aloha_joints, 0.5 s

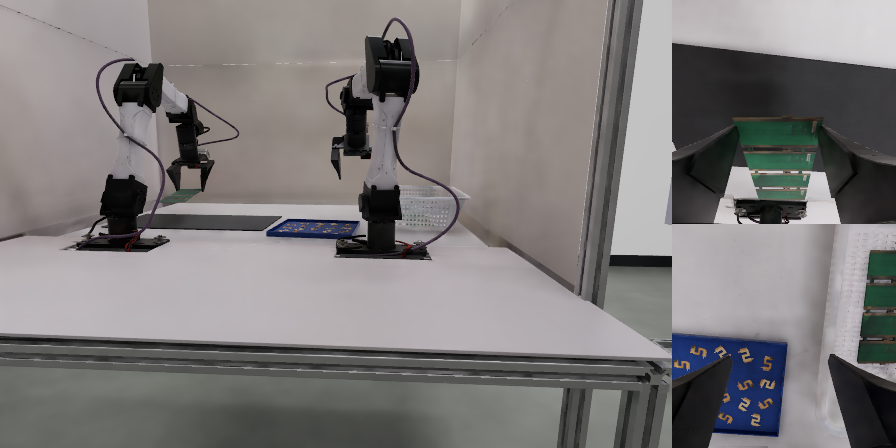R joints 15 76 63 -40 10 12, 322 -238 154, 61 0 -79, 1 -100 1, 94. L joints 1 111 94 -58 -1 -5, 395 312 103, 26 2 -97, 11 -99 1, 78. Camera -890 -273 226, 98 8 -18, 8 -100 0
[0.017, 1.930, 1.643, -1.015, -0.010, -0.086, 0.83, 0.265, 1.322, 1.094, -0.690, 0.171, 0.206, 1.00]

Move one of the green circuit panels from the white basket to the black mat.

[0.214, 2.088, 1.715, -1.010, 0.046, 0.204, 0.40, -0.078, 1.405, 1.169, -0.744, -0.058, -0.082, 1.00]
